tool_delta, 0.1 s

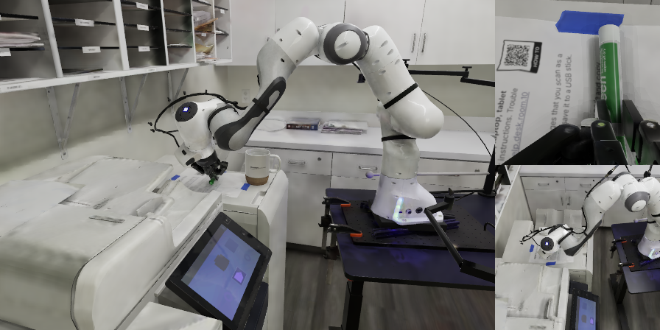R -124 451 1106, 14 81 57, 97 0 -24, 16. Camera 454, 0 35 94, 100 1 0

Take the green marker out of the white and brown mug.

R500502499499499501524
